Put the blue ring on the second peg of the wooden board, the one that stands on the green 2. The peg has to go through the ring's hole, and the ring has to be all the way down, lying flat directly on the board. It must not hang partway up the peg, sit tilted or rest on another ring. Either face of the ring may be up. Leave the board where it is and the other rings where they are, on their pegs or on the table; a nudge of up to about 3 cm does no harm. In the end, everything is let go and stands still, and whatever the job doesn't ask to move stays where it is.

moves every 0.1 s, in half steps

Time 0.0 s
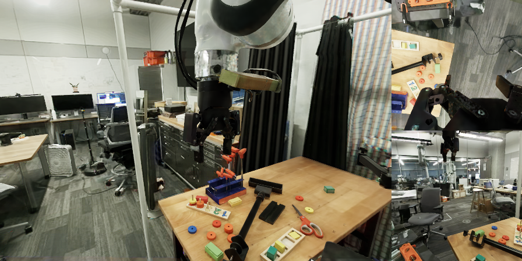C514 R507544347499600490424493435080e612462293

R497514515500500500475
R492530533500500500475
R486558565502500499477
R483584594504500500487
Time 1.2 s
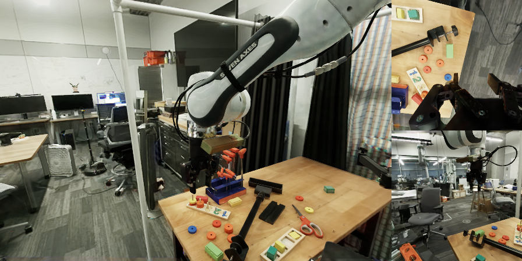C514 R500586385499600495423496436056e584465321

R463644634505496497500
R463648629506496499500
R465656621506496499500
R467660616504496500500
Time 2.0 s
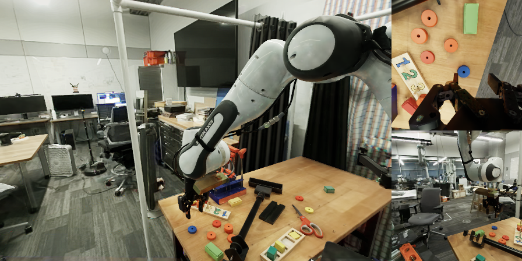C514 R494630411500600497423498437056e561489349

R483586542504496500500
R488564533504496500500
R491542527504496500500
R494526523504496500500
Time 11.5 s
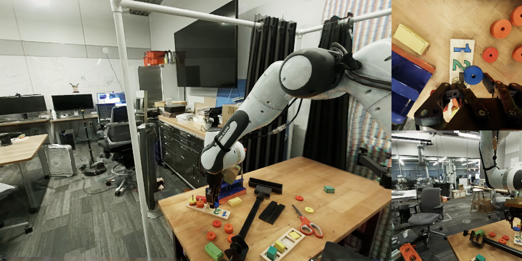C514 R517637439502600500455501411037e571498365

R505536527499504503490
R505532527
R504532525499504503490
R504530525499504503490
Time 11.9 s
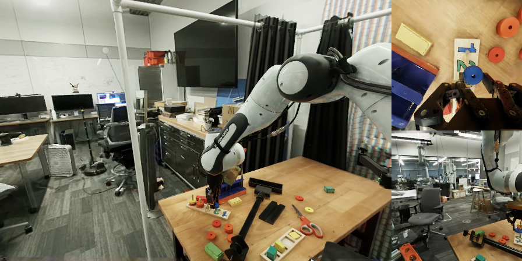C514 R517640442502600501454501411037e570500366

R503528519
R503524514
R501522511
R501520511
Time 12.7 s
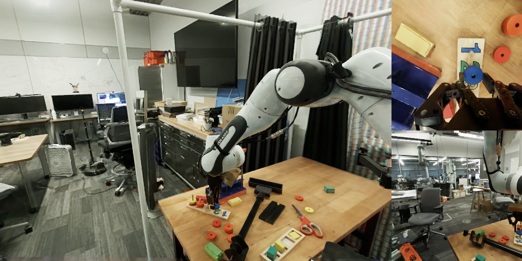C514 R518642444501600500452501412037e570503368

R498508505
R498506501
hold
R497496499
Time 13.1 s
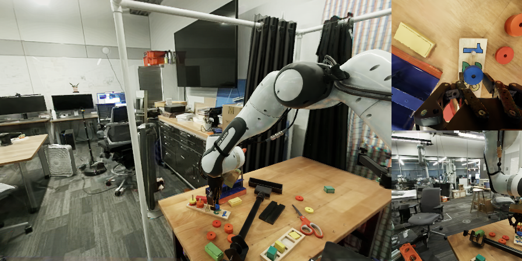C514 R518644444501600500453500412037e570504369

R497494499
R497494499
R496496497
R498496496
R498496496
R499496498
R501496497
R501496497
R501496497
R503496496
R503498496
R503498496
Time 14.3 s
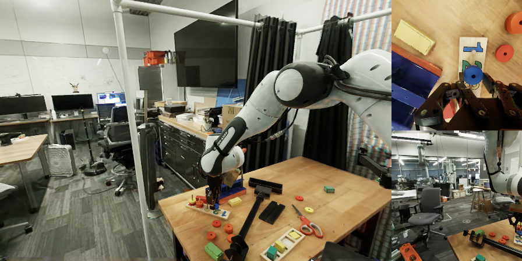C514 R517643445500600500453500412037e570504368

R503498496
R503500496
R503500496
R504506498
R502510499
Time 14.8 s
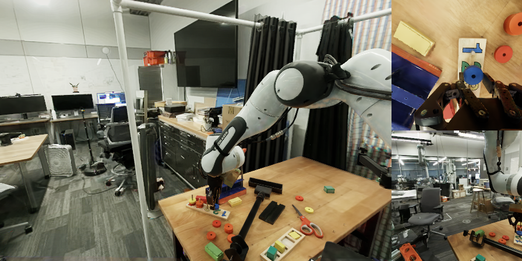C514 R518643444501600500453500412037e570504368

R501516502
R501518502
R499522503
R500526504
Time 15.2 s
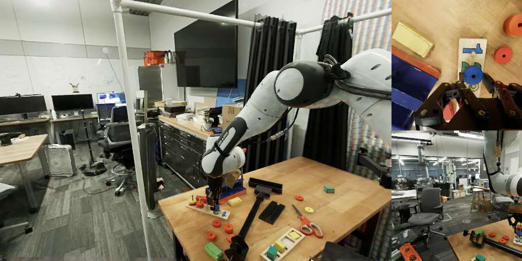C514 R518644443500600500453500412037e570504368

R498530505
R496534506
R497530508
R497524508
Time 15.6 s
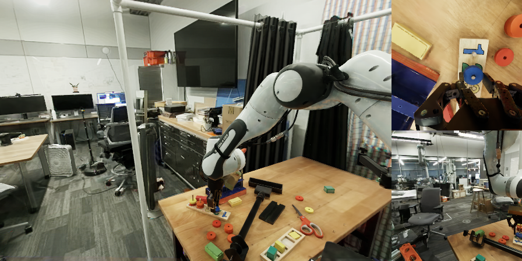C514 R518646443500600500453500412037e570505369

R497520511
R497516511
R497516511
R497516511
R497514513
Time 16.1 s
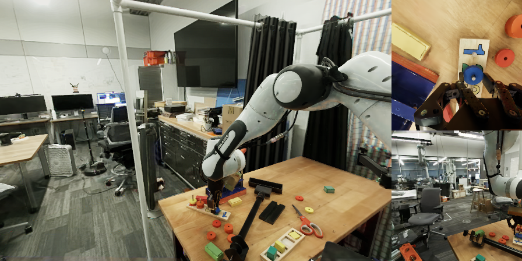C514 R518647443500600500453500412037e570505369

R496512513
R497506513
R497506508
R500506504
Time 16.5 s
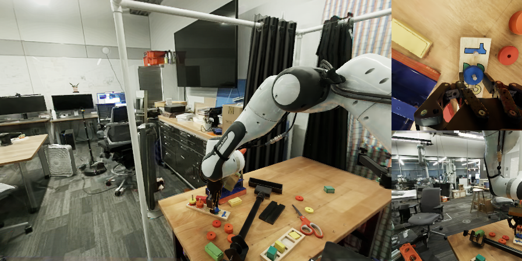C514 R517647444500600500453500412037e570507370

R503504501
R504504498
R504504498
R504502498499500498514
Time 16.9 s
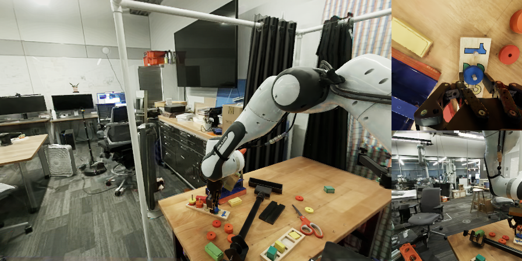C514 R517647445500600500453500412037e570507370

R504498498499500498509
R505494497499500498509
R504488498
R503462496
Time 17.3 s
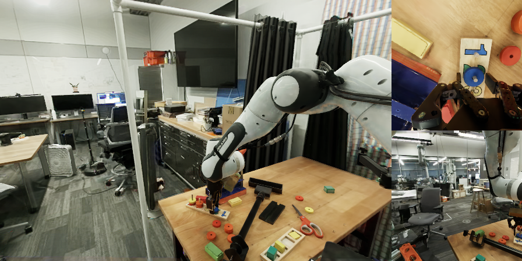C514 R517648445500600500453500412046e570507370

R501440497
R504402494
R506368490
R506350486497500499534
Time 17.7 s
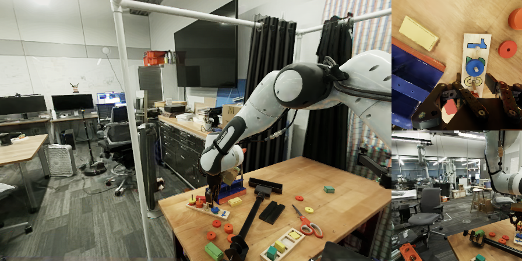C514 R517642447500600501453501412046e570505369

R509346478497500499534
R510384468496500500532
R512428462494500501524
R514462461494500501516
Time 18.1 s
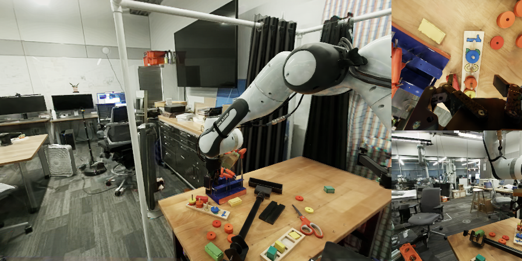C514 R516624449500600502452502412077e573495364

R513482464494500501508
R511486465
R509484469
R507482474
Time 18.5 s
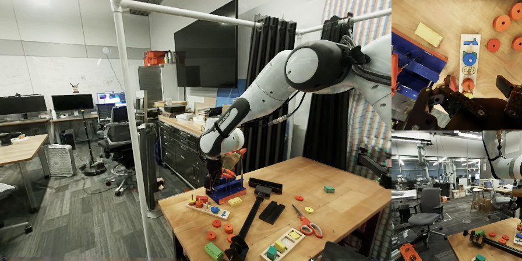C514 R517625446500600500452500412080e573494363

R506482481
R505486488
R504492494
hold
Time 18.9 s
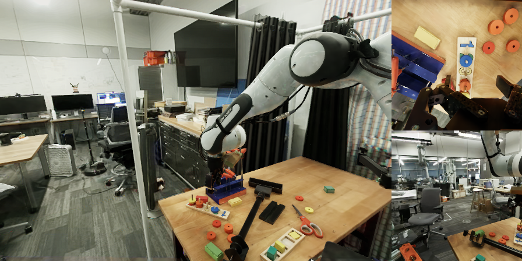C514 R518622444500600500452500412080e575492361

R499504503
R497506504
R496506506
R496506506
R496506506
R496506506
R496506506
R496506506
R496504506
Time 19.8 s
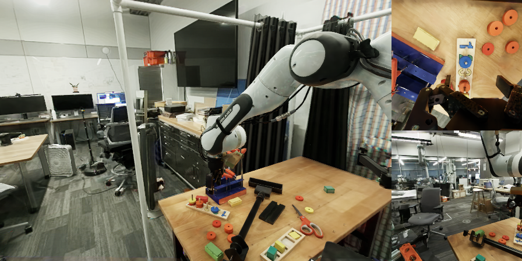C514 R518622443500600499452499412080e575491361

R497502508
R496500506
R498500505
hold
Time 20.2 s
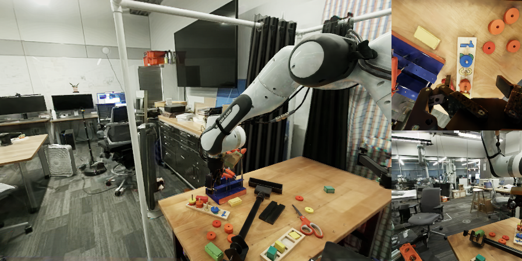C514 R518623444500600500452500412080e574492362

hold
hold
hold
hold
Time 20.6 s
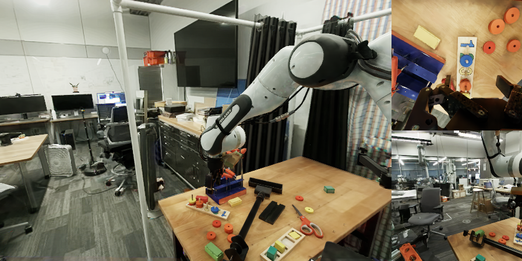C514 R518623444500600500452500412080e574492362

hold
hold
hold
hold
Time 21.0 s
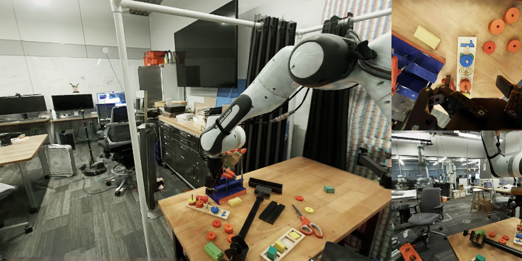C514 R518623444500600500452500412080e574492362

hold
hold
hold
hold
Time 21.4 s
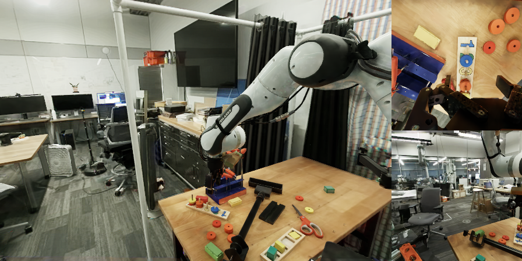C514 R518623444500600500452500412080e574492362

done
